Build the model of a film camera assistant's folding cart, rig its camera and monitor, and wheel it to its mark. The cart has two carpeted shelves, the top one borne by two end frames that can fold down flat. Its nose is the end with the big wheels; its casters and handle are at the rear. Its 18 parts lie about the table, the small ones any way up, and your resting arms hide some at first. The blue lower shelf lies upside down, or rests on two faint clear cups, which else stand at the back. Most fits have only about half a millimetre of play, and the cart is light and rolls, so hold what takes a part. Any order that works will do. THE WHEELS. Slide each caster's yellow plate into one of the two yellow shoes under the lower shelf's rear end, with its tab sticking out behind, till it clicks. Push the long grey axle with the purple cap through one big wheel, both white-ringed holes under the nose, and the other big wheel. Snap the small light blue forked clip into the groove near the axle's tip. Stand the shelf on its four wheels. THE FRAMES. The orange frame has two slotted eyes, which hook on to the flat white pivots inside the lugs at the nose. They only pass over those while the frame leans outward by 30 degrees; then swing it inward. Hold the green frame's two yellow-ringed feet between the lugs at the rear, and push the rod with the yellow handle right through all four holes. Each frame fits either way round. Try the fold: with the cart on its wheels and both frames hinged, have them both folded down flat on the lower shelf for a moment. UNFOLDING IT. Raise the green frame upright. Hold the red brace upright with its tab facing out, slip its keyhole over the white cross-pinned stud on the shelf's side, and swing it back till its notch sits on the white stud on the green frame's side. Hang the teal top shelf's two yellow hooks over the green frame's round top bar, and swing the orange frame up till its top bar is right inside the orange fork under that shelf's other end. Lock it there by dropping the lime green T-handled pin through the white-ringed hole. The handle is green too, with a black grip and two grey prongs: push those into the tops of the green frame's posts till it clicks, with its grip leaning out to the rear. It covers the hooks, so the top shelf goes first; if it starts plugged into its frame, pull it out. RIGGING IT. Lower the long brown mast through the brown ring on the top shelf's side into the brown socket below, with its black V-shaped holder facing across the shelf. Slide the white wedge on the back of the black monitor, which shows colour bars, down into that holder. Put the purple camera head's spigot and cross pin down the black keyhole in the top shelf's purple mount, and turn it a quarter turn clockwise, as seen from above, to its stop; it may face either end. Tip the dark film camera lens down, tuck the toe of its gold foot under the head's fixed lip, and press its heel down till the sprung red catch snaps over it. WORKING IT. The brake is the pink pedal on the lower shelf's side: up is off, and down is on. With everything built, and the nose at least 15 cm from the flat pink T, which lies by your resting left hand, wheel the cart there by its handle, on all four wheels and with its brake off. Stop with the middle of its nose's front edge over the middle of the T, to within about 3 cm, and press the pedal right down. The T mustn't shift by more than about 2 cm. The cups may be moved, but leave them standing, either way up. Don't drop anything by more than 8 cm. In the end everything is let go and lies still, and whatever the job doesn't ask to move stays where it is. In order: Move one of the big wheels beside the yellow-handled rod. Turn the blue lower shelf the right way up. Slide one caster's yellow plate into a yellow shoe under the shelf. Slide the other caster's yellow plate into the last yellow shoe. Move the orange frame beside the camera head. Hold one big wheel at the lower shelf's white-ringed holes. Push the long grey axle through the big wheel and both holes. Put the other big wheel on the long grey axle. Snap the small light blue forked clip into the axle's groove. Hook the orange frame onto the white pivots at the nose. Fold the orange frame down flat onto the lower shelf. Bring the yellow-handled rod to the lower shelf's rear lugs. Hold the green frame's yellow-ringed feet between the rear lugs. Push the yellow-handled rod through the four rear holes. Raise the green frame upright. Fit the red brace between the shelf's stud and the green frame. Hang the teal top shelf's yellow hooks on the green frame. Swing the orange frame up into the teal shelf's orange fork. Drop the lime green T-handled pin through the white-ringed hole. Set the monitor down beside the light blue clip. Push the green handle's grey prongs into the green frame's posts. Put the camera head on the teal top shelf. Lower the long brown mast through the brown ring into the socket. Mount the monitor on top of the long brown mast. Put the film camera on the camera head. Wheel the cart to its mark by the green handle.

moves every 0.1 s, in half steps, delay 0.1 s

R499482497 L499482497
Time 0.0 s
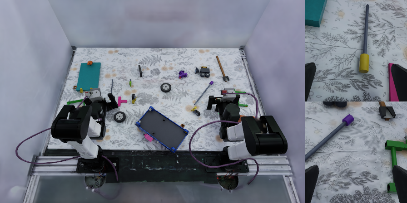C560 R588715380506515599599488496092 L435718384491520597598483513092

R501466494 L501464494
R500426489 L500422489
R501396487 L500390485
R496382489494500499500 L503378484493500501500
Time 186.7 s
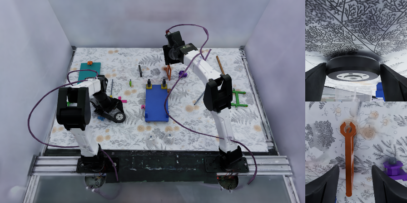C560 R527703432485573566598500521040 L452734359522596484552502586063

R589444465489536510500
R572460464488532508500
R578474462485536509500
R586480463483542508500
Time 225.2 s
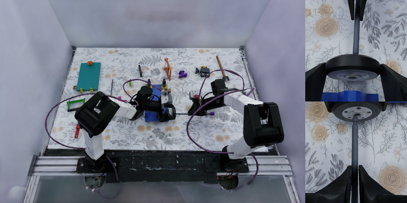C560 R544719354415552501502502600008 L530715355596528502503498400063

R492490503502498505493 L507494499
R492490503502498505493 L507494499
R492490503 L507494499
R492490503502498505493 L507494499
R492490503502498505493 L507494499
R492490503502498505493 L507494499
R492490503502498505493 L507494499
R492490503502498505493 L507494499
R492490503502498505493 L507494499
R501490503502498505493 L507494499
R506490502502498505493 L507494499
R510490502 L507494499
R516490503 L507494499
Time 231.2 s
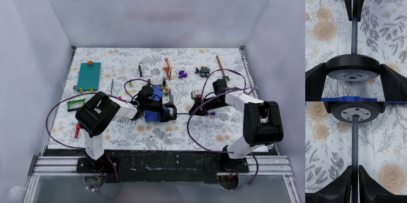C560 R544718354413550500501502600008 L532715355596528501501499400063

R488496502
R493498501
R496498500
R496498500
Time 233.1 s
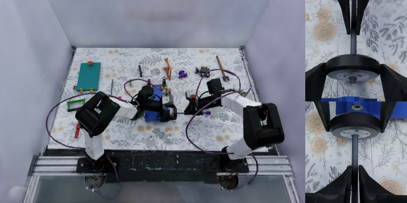C560 R538718355413550500499500600008 L532715355596528501501499400063

R495500502
hold
hold
hold
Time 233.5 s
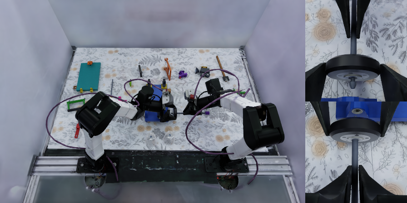C560 R537718354413550500500500600008 L532715355596528501501499400063

R496502505 L498500504
R492502508 L499502506
R488502508 L500502504
R484502506 L500502504
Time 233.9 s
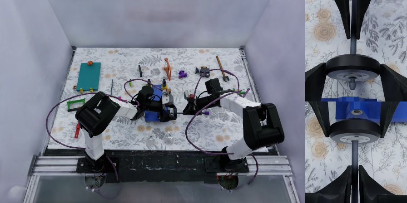C560 R537718355413550500500501600008 L532715355596527501501499400063

R484504506 L500502504
R482504505 L499502502
R484504506 L498502504
R482504505 L499502502
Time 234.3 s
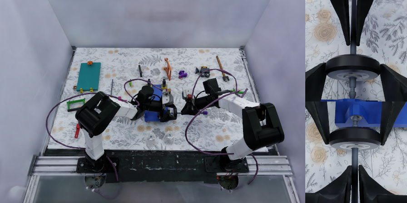C560 R534718355413550500500500600008 L532715355596527501501499400063

R489502506 L498502504
R492502508 L498502504
R497502507
R499504506
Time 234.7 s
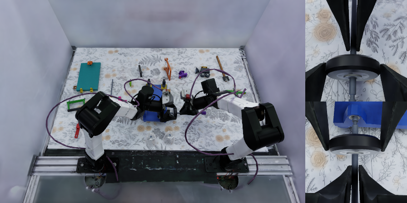C560 R533718355413550500500501600008 L532715355596527501501499400063

R499504506
R498504504
R498504504 L501504498
R499504502 L501504498
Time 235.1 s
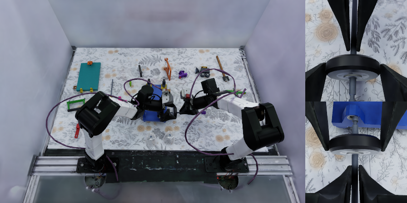C560 R533717355413550501500500600008 L532714355596527501501499400063

R499506502 L502504496
R499504502 L501504498
R501504503 L501504498
hold
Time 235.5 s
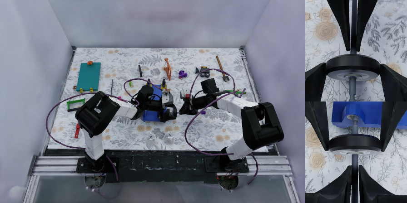C560 R532718355413550500500500600008 L531715355596528501501499400063

hold
hold
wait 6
L500502500
hold
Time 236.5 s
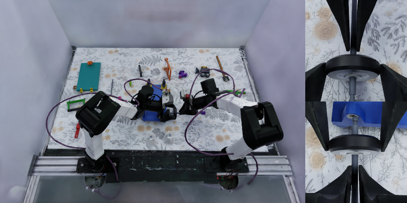C560 R532718355413550500500501600008 L531715355596528501501499400063

hold
hold
hold
L497502501499498502516
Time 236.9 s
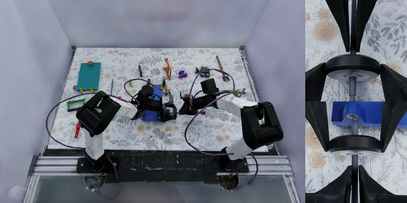C560 R532718355413550500500501600008 L532715355596527500501499400063

L497502501499498502516
L497502501499498502515
R498496499 L497504501
R497494497 L496506500
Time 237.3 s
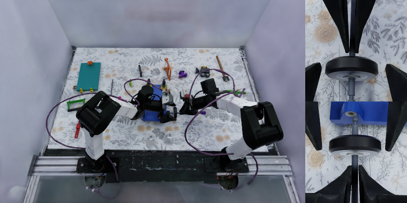C560 R533719356414551501501501600008 L532715355596526500500500400078

R496494498 L496506500
R496494498 L496506500
R496494498 L489500500
R496494498 L482494501
R496494498 L473484501
R498494499 L464474502
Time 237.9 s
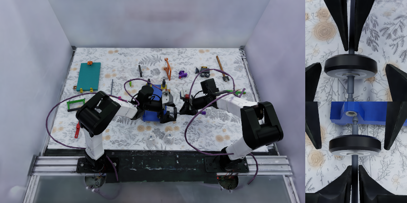C560 R533719355414551500501501600008 L531714355596528501501498400078

R498494499 L460472498
R498494499 L458480491
R496494498 L468498484496504505500
R498496499 L477510482493504506500
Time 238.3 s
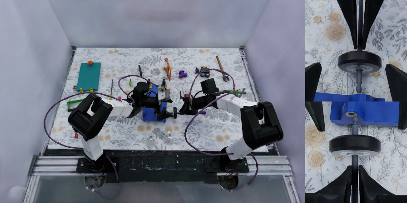C560 R533719355414551500501501600008 L526708358597526503503501400078

L486518483493504506500
L487516484494504504500
L488512486
L490512487
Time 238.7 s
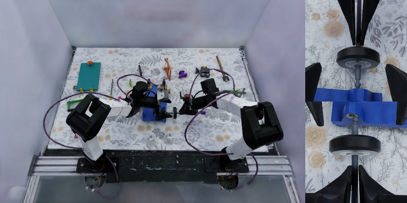C560 R532718355413550500500501600008 L526709357596527502502500400078

L491510490
L494504493
L497500497
hold
